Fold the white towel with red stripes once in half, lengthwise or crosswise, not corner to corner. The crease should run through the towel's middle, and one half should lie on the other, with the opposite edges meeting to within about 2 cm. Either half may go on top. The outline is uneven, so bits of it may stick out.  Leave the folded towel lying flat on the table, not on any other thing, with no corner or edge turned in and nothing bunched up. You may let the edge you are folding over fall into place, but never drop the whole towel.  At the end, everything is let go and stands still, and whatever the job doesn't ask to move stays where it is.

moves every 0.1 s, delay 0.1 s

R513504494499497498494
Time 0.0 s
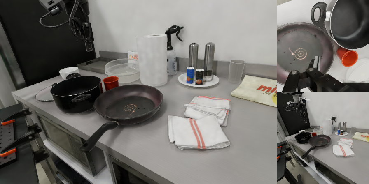C526 R447531414487596527444471578088e357419349

R527509489497494497494
R540513483496491495500
R539512484496492495500
R543513483496492495495
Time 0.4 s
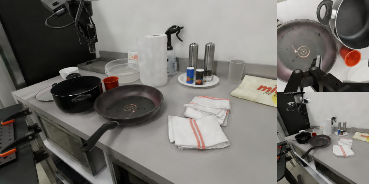C526 R453534411489596524439474575082e361419351

R546513482495491494495
R550513481495489494500
R542511484495491495500
R544512484495491495494
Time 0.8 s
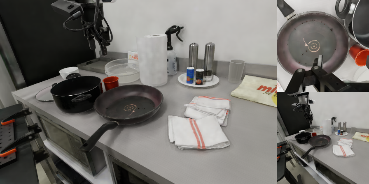C526 R464537406492598520433480571077e368421356

R546513483495490494494
R550513480495489494500
R543511483495491495500
R544512482495491495495
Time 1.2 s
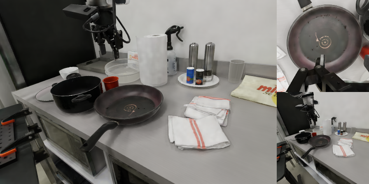C526 R474541402495599516426485566071e375423360

R546512482495490494495
R551513481495489493500
R543510483495491495500
R544511482495491495495
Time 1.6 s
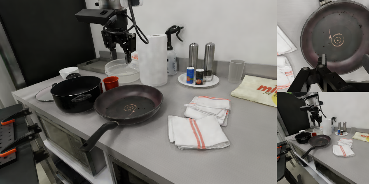C526 R485545397499599513421492560065e382426363

R546512482495490494495
R551513480494489493500
R543511483495491495500
R544513483495491495494
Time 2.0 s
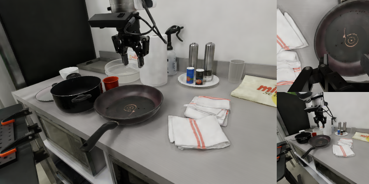C526 R496548393503600509416498554060e388430366

R546513482495490494494
R551515480494489494500
R543512483495491495500
R544514484495491495500
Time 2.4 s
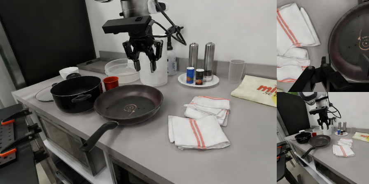C526 R506552388507600506412504547054e395435368

R546516484495490494500
R550517482495489493500
R542515485496491495500
R543517485496491495500
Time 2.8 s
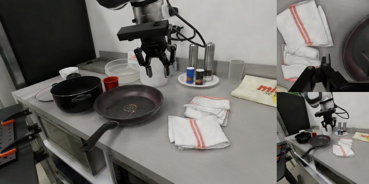C526 R516557384512599503409510540054e402441370

R545518486496490495500
R549520485495490494500
R542517487496491495500
R543520487496491495500
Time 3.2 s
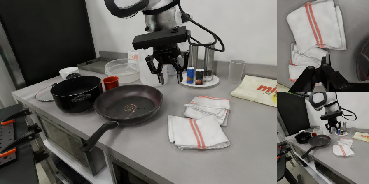C526 R526562380516599500407515533054e409448370

R544521486496491495500
R548523485496490494500
R541519487497492495500
R543521487497491494500
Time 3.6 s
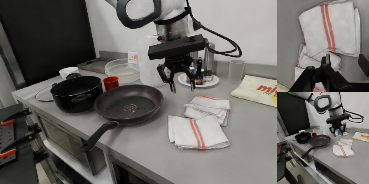C526 R534567376519598498405519526054e414455370

R545522487496491494500
R547523486496490494500
R541520488497492495500
R539518489497492495500
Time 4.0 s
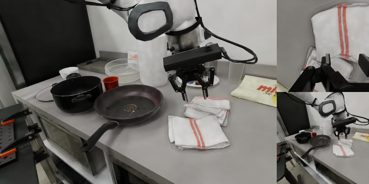C526 R545575372524597497405524518054e421465368

R536515491498493495500
R533512492498493495500
R530510493498494496500
R527509494498495496500
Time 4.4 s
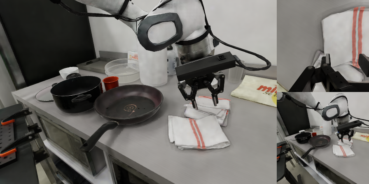C526 R551579369526596496405527513054e424472367

R524507495499495496500
R521506496499496497500
R519505496499496497500
R518504496499496497500
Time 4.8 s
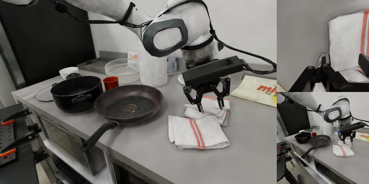C526 R555582368529596495405529510054e426478366

R518504496499496497500
R516503496499497498500
R513501497499497498500
R511500498
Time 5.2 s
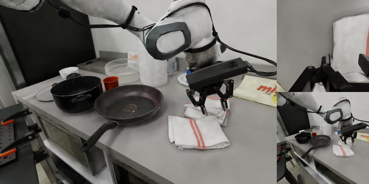C526 R558583367530595495405530509054e427481365

R509499499
R508498499
R507498498
R505499498
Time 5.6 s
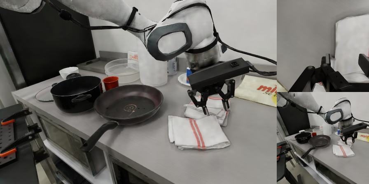C526 R559583367531595495405531507054e427482365

R503500498
hold
hold
R499500502
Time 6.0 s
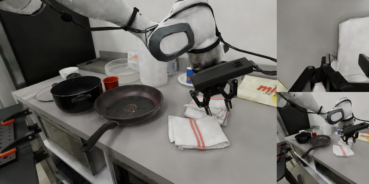C526 R560583367532595495405532506054e428483364

R499500502
hold
hold
hold
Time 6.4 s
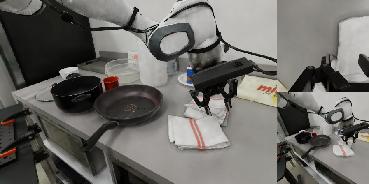C526 R560583367531595496405531506054e428484364

hold
R506513499500500499500
R512525499500500497500
R512524499
R515529499500501497500
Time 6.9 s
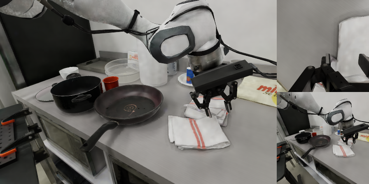C526 R561587367531595495405531506054e429488364

R517527499500501496500
R518523500500501495500
R514522500501501496500
R511519500501502497500
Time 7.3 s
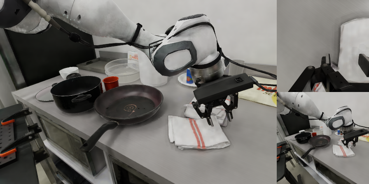C526 R563595367532594495406533504054e430497363

R509515500501502497500
R508512501501502497500
R507506501501502498500
R506505501501503498500
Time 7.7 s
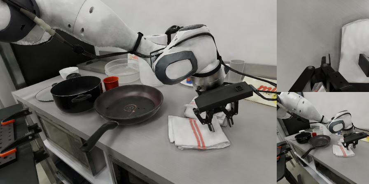C526 R564599367533594495406534504054e430503362

R505506501501503498500
R504508501501503499500
R503509500501503499500
R503507500501503499500
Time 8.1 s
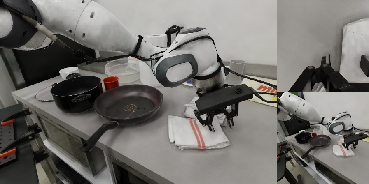C526 R565601367534594495406534504054e430506362

R502506500501503499500
R501506500
R500506500
R500506500
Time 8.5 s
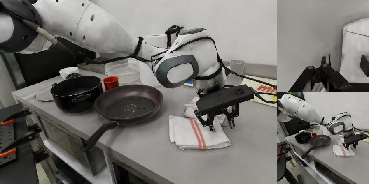C526 R565601367534594495406535504054e430508361

R500506500
R500505500
R499505500
R499504500
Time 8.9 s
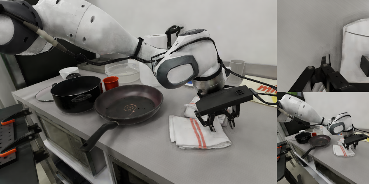C526 R566601367535594495407535506054e430509361

R498504500
R498504501
R498504501
R498504501
R498504501
R498504501
R498504501
R498504501
R490504497501500504500
R482503493501501508500
R474505489502501512500
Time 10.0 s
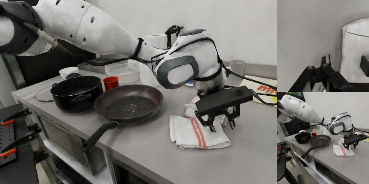C526 R566601366534594495406535507054e430509360

R466506486502500516500
R463506485502500517500
R463506486502498516500
R467505489502497514500
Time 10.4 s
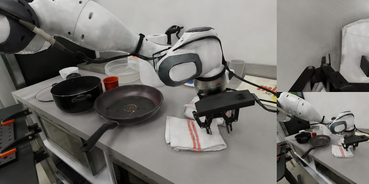C526 R560602363523597496403524511054e430507359

R469505491502497512500
R471504493502497511500
R473504495502496510500
R474504495502496510500
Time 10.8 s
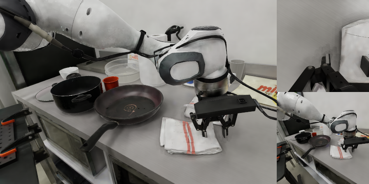C526 R555603360516599497402516511054e430505358

R475504496502496509500
R479503497502497508500
R483500498501497506500
R487498498501496505500
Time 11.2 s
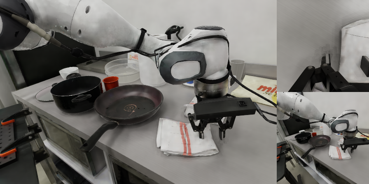C526 R553603359511599497401512511054e430505357

R489498499501496504500
R490497499501496504500
R491497499501496504500
R491497499501497503500
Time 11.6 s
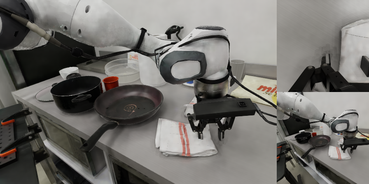C526 R552604359510599497401510511054e430504357

R492497500501497503500
R493497500501496502500
R494497500501497502500
R494497500502498502500
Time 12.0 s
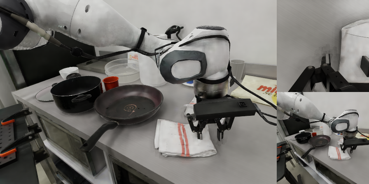C526 R551604359509600497401509508054e430504357

R496497500
R497497501
R500497501
R501497502
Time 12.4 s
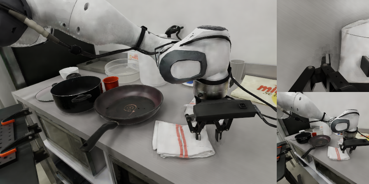C526 R549604358507600499401507508054e431502356

R502497502
R503497502
R503497502
R503498502
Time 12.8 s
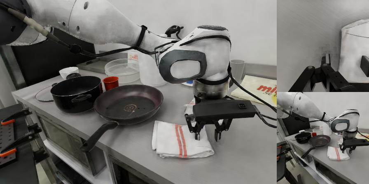C526 R549603358507600499401507508054e431502356

R503498501
R503498501
R503499500
R503499500
R502500500
R502500500
R502500500499500499460
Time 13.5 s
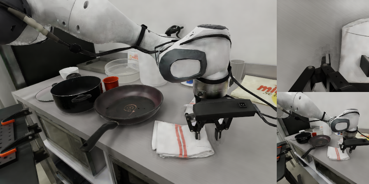C526 R549603359507600500401507508054e431502357

R502500500499500499460
R502500500499500499460
R502500500499500499460
R501501499499500499470
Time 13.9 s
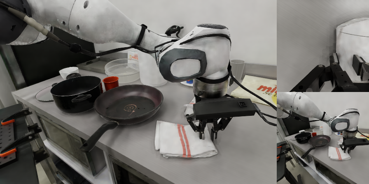C526 R550602359508600500401508508019e431501357

R500502498499501500481
R499502498499501500491
R499502498499501500491
R499502498499501500491
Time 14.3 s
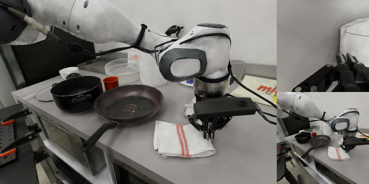C526 R550602359508600499401508508009e431501357

R499502498
R499502499
hold
hold
hold
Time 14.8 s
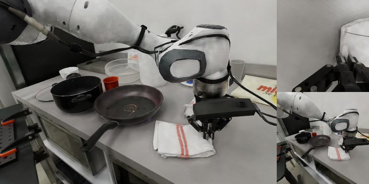C526 R550603359508600499401508508009e431501357

hold
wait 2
R497486500500503501491
R494472501501505501491
R488458503501506502491
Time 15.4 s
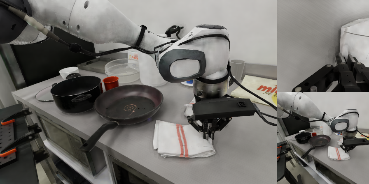C526 R550602358508600498401508510009e430498357

R481447505501506504491
R474442506502505505491
R467442507502504507491
R461444507502503508491
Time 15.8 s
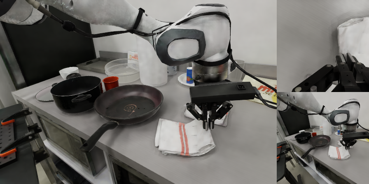C526 R548588359507600498402507516009e429486359

R458446507502502509491
R465461506502501507491
R474476505502500505491
R482488504502500504491
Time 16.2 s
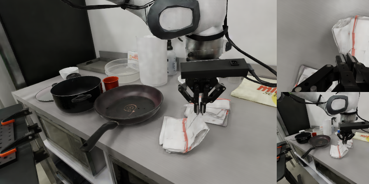C526 R540575360502600499402503518009e425473360

R488496503501499503491
R492497503
R495496504
R497495504
